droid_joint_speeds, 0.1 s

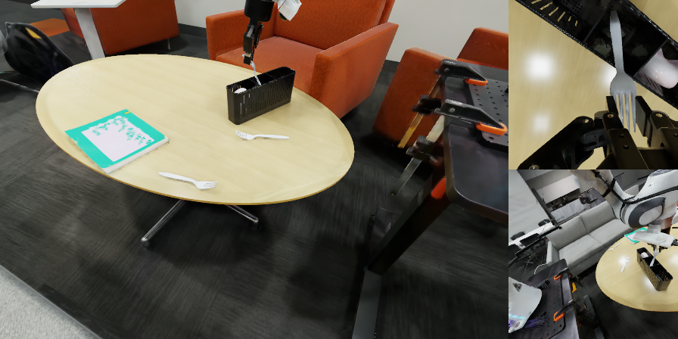R joints -6 55 -1 -92 10 157 -29, 713 -83 167, 18 3 -98, -21 98 -1, 23. Camera 359 611 454, 30 -65 -70, -89 -45 3

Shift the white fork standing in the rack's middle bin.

[0.33, 0.02, -0.37, -0.05, 0.28, 0.08, 0.96, 1.00]
